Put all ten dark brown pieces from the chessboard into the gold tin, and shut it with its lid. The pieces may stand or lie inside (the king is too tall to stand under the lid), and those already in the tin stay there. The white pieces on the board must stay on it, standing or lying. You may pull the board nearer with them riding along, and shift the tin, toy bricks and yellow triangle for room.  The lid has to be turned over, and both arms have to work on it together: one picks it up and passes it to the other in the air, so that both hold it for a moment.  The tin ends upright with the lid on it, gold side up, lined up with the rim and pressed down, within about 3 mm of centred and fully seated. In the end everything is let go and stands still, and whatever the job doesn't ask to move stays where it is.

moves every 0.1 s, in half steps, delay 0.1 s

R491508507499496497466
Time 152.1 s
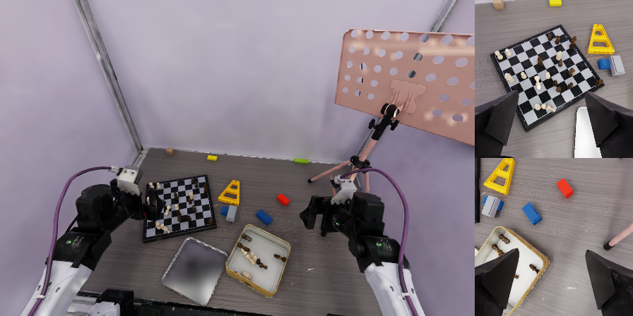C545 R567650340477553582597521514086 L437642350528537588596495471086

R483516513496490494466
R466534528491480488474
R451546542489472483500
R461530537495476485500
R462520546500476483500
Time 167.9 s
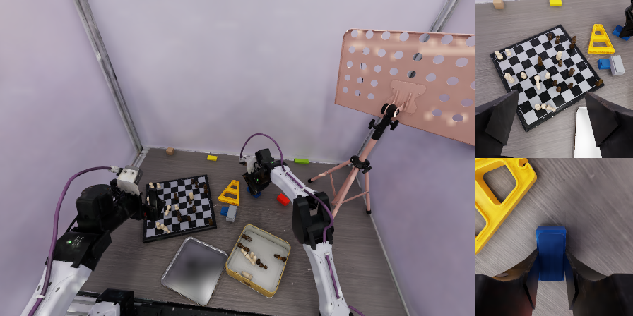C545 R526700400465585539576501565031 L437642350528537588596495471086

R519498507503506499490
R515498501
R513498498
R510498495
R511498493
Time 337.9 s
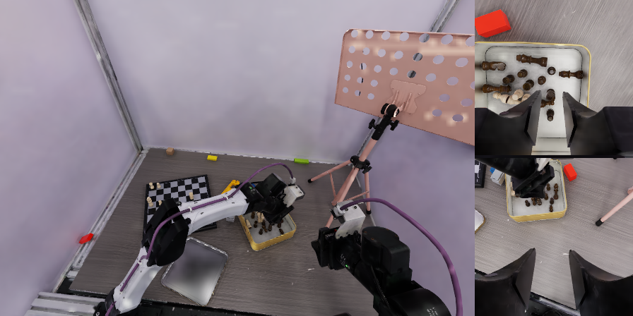C545 R562638313479552583597500525045 L546680355561576524538499408029

L389480472490474511500
L414484484493478508500
L418482485495478507500
L417480482496478505500
L400484476493476506500
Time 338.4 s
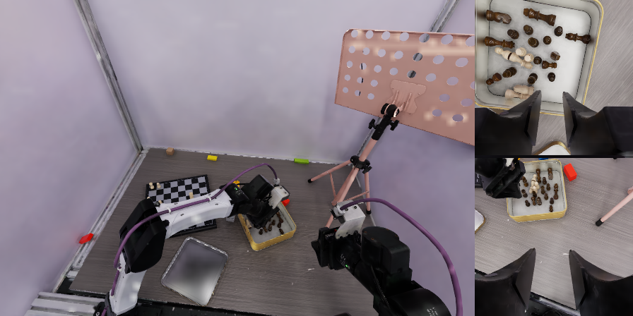C545 R562638313479552583597500525045 L529678349552581527550497414029

L420476486497480503500
L421474488497480503500
L419480483496478505500
L400494472492476510500
L416492478493480508500
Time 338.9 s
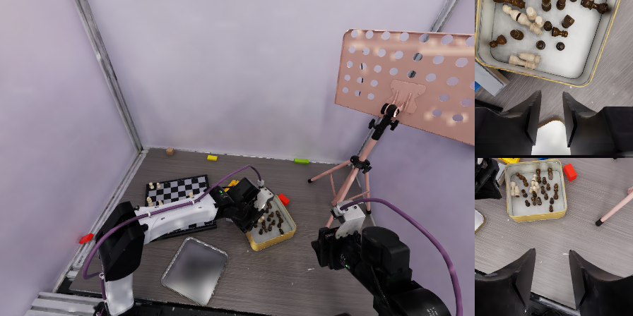C545 R562638313479552583597500525045 L515677345546584529559495420029

L416490480493480506500
L414492479493480506500
L396502470492478510500
L417496476495482509500
L417494476495480509500
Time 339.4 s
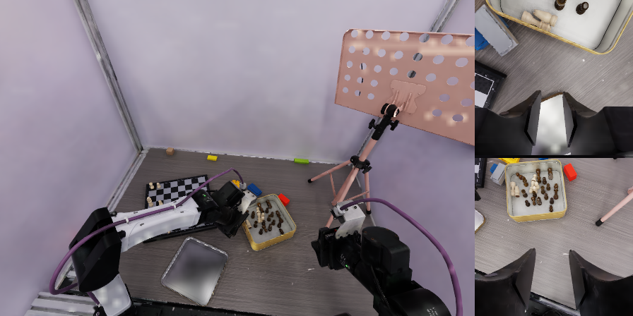C545 R562638313479552583597500525045 L501678341538587530568495427029

L414500473493480508500
L395510466490478511500
L412504472492482510500
L416502473494482511500
L415506471492482510500
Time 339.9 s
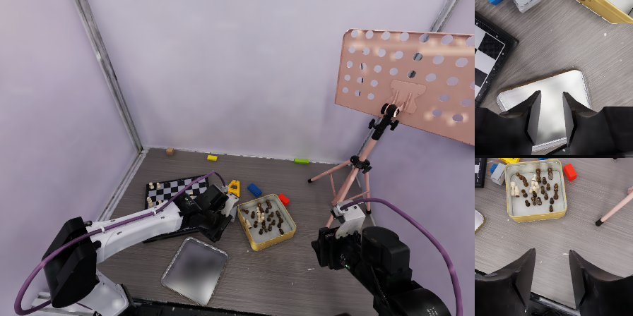C545 R562638313479552583597500525045 L488679337532590530576495435029

L397514462489478513500
L412510468491482512500
L414508466491482512500
L412512466491482512500
L397518460489478513500
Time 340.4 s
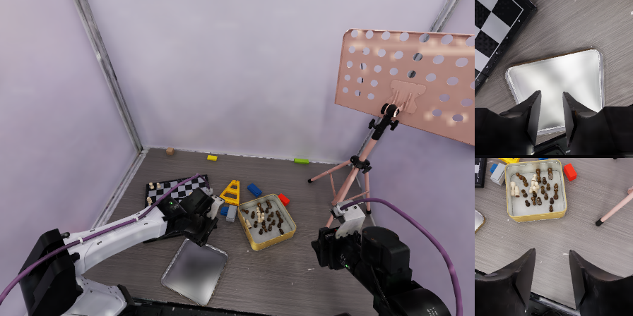C545 R562638313479552583597500525045 L475680333526592530582496443029

L414514466491482512500
L423510467491486512500
L433510469491488512500
L431514468490488511500
L433514467491490512500
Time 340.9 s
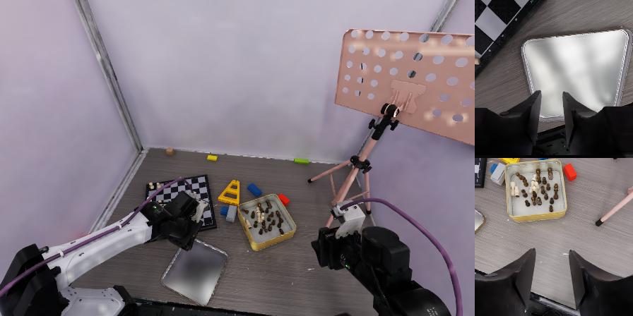C545 R562638313479552583597500525045 L463681330519594529588497452029

L443510470492492510500
L453510472492494510500
L458510476493496508500
L460510477493496508500
L460510477493496508500
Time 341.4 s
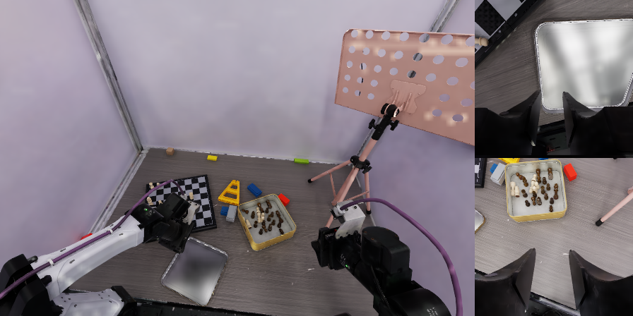C545 R562638313479552583597500525045 L456682328516595528590498457029

L462508475493498508500
L462508475495498509500
L466508477495500509500
L472508479495502509500
L477506481495502507500
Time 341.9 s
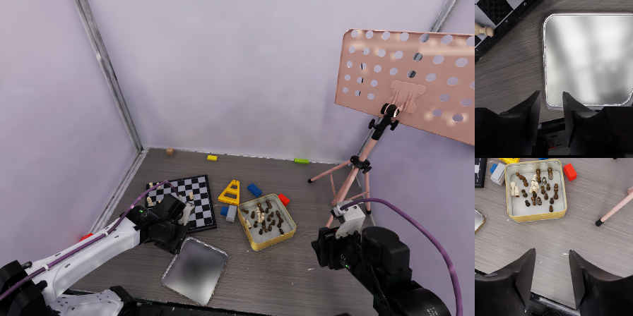C545 R562638313479552583597500525045 L453683327514595528592498460029

L479508482495502507500
L478508484495502507500
L478506484495502507500
L482504485495502507500
L487502489
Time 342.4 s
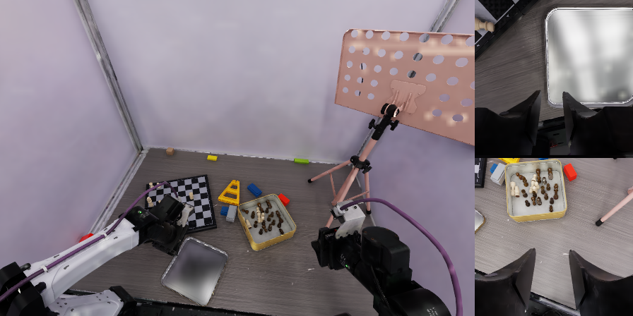C545 R562638313479552583597500525045 L452683325513595527591499459029

L494502493
L497502497
hold
hold
hold
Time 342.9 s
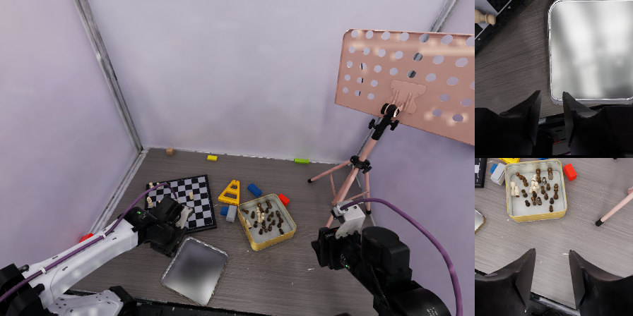C545 R562638313479552583597500525045 L450684324511596525591500459029

L501512504498498499500
L497524508496498501500
L496546511493498502500
L500560517493498502500
L506556519
L510548519
L514536520504502495500
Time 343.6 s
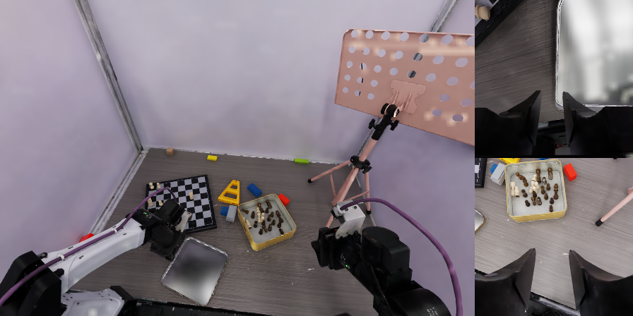C545 R562638313479552583597500525045 L447692324506598519592502461029

L515532518505502493500
L513530516504502495500
L513526516504500495500
L514520514502500494500
L514518514
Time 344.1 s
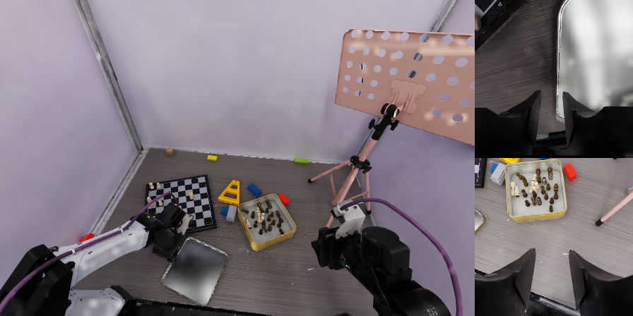C545 R562638313479552583597500525045 L447697324507598520592502460029

L513520511
L510522508
L510520508
L510514508
L511508510
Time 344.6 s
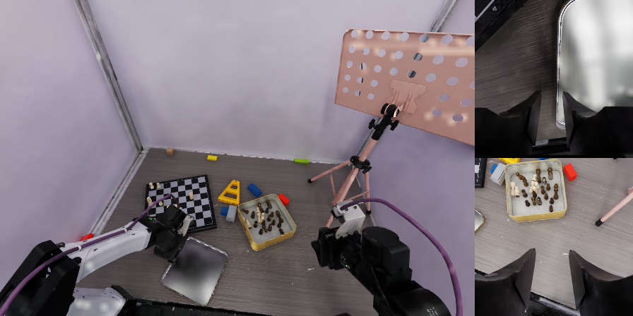C545 R562638313479552583597500525045 L448700325507598520592502460029

L512506509
L510506508
L511506506
L509504505
L508502503
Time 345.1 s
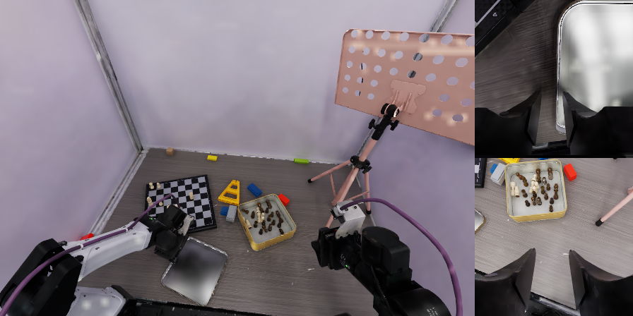C545 R562638313479552583597500525045 L448701326507597521592502460029

L508502503
L508502503
L508502503
L508502503501500498471
L508502503501500498471
L506502502501500498481
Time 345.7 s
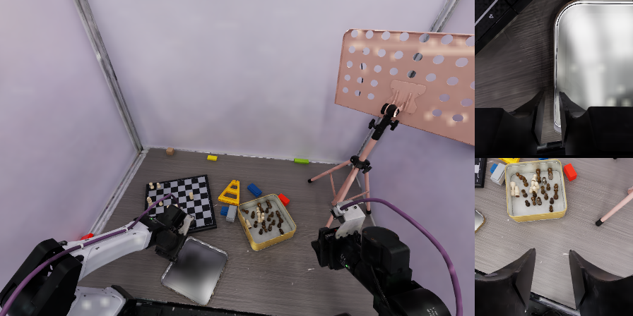C545 R562638313479552583597500525045 L449701326509597521592500460019

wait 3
L500484500503502499498
L502464501506502496498
L504436506512506490499
L509406512518510485498
L512392519521512482499
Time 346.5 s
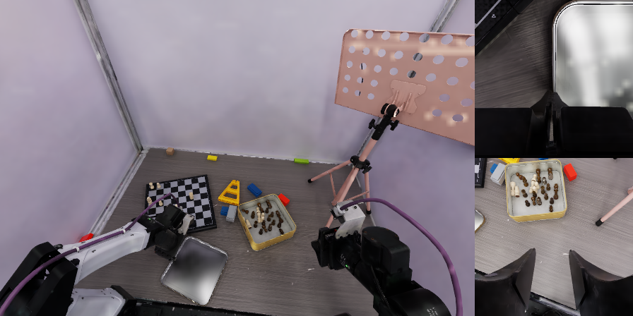C545 R562638313479552583597500525045 L449698326511597523591499459002

L524392532523516477499
L531404537524518475499
L531424533519518477499
L541430545525520473499
L551430557529522468499
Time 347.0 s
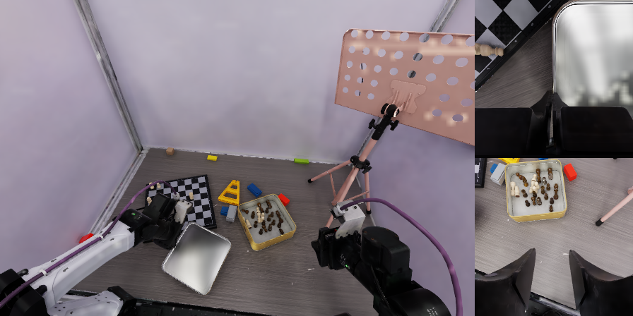C545 R562638313479552583597500525045 L452684332524591534588495452002

L550436557530520471499
L559428571536520466499
L566424582539522463499
L558430574535520468499
L564426581538520465499
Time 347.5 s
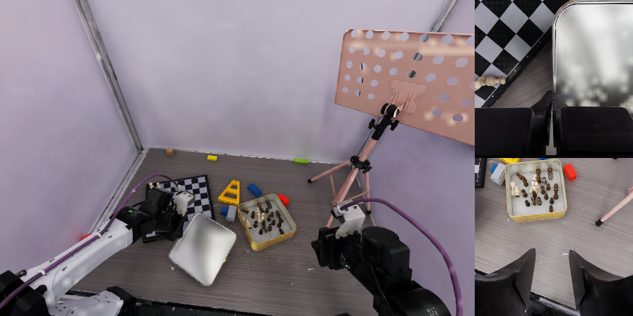C545 R562638313479552583597500525045 L457680339537584540583490444002

L567422584541522464499
L560426573538520467499
R486504508503498503500 L564420581541522464499
R473506516506498507500 L567414584543524463499
R470508517508498507500 L562416576540522466499
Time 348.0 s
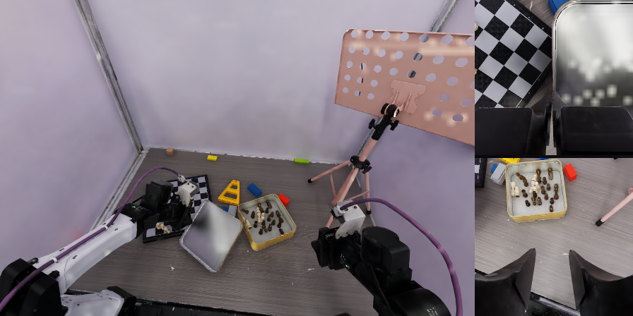C545 R562638313479552583597500525045 L465676349552571547576487436002

R457512531514498514500 L562414576540520466499
R447512545520502520500 L562408576541522464499
R441510551523500523500 L560406575541520464499
R432506558526500527500 L559406577543522465499
R430496562529502530500 L559404573543522465499
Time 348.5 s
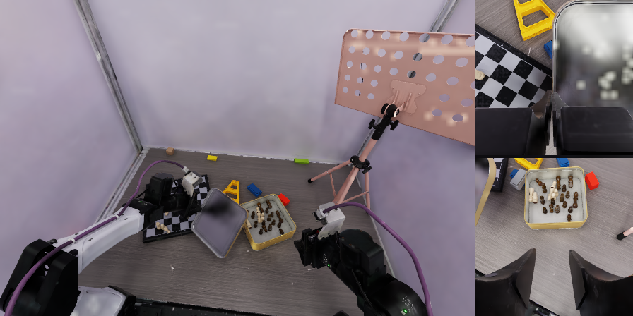C545 R551644317468546583594506534045 L473671361567554550567485427002

R425494566533502531500 L561402571545522463499
R445490552526502527500 L548408556539518470499
R444488554526504527500 L546408555539516470499
R440486555528502529500 L548404556537518469499
R426492558531498531500 L551400564538518465499
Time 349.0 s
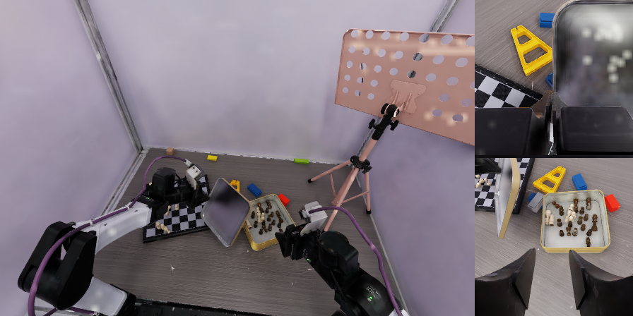C545 R539648325460531586592514538045 L480667371577538551559488420002

R442496547523500525500 L541412551532516471499
R450486543525500526500 L537412543531514473499
R456472539526502527500 L535412538531514473499
R455474535526500527500 L534412540530514475499
R457480529521500523500 L531420537528512476499
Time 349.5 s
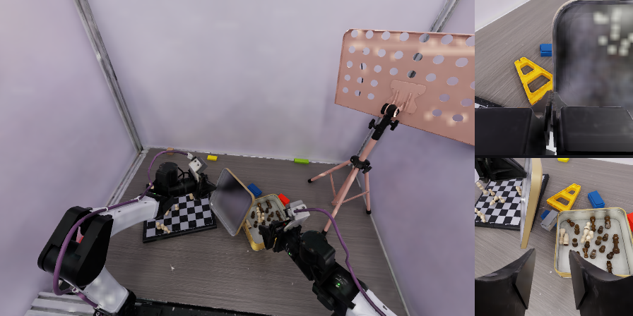C545 R528652333454519587588519543045 L486662379584523549552491415002

R468480524520500520500 L526426529525510479499
R476482519515502516500 L521426523522508480499
R482478515515502516500 L518430520521508484499
R483484513512502515500 L517432519519508483499
R483492511510500512500 L515436518518508485499
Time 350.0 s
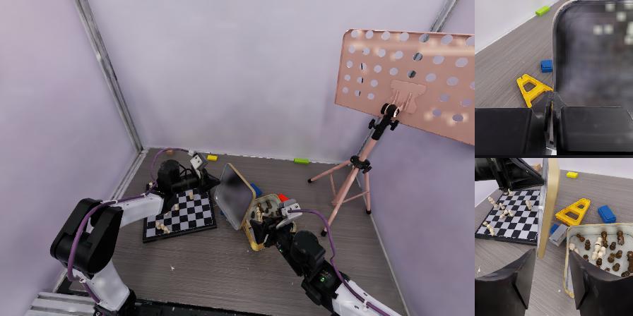C545 R522651337451509587586522546045 L489659383587514547548493413002

R486498510509500512500 L515440518516506485499
R484498509509500512500 L513442517516506487499
R488496504507500509500 L512442515515504488499
R491496501505500508500 L510444512514504490499
R496494499504502506500 L507446509512504490499
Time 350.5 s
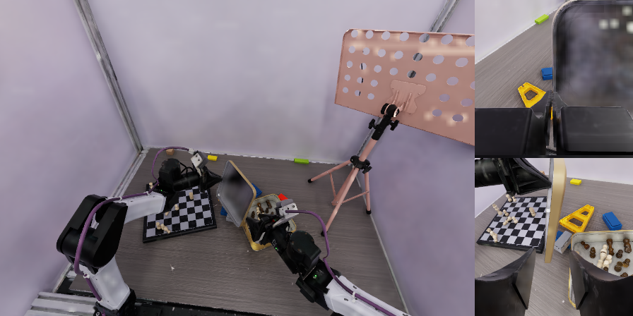C545 R519652339451505587585524547045 L491657385588510546546495412002

R499496497 L508448507512504491499
L506450507512504491499
R501504498 L506452507510502491499
R503504499 L504456506509502493499
R502504501 L501470503507500494499
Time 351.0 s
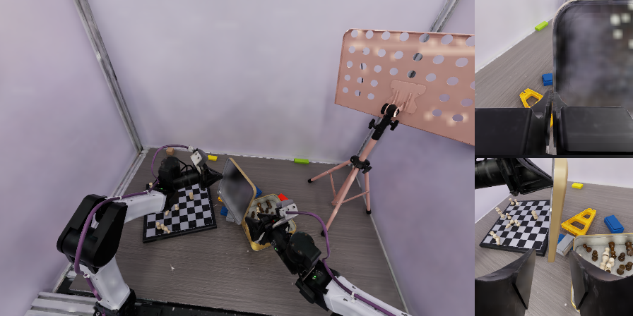C545 R518651339450502587584524548045 L491654385589507545545496411002

L500484500
L498492499
L498496499
hold
hold
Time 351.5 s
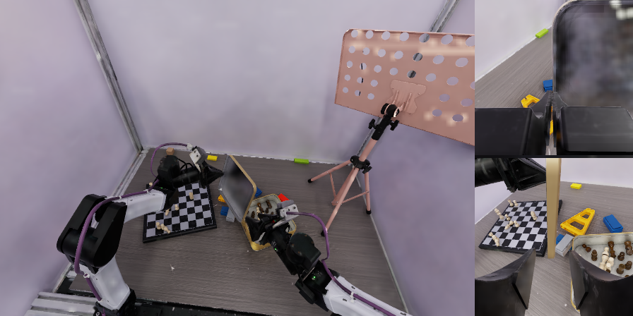C545 R519651339452502588585525546045 L492651386589503545545497411002

hold
R492500510
R486500520497498501500
R480498531
R479484535
R476464536505498508500
R479450535509498510500
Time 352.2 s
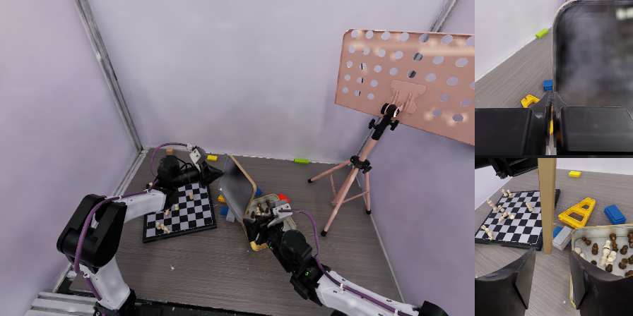C545 R517657342452509587586525545045 L492651386589503545545497411002

R480450531509498510500
R487454525510498508500
R487456523508498507500
R487458525508498507500
R486460527508496507500
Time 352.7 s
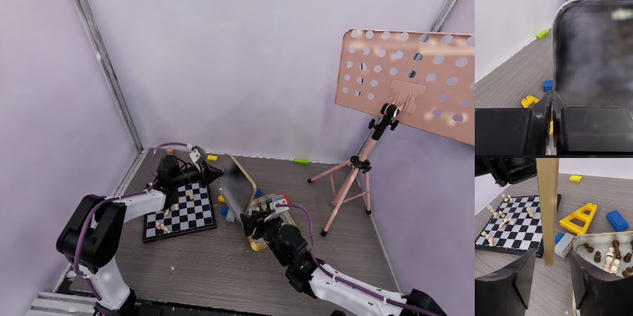C545 R514656345452507588586525545045 L492650386589503545545497411002

R487460525508496507500 L500504500
R489462519508496507500 L500504500
R491460514508498507500 L500504500
R491458512508498507500 L500504500
R491460512508498507500 L501504498
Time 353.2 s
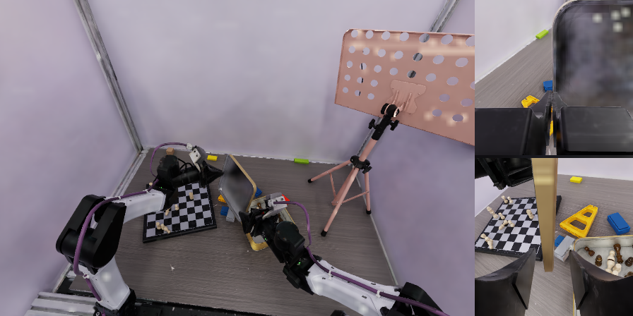C545 R513656347452507588586526545045 L492650386589503545545497411002

R491460512509498505460 L501504498
R494466511507498505460 L501504498
R497480508503498503467 L501504498
R499490504502498501487 L501506498
R499490502502500501487 L501506498
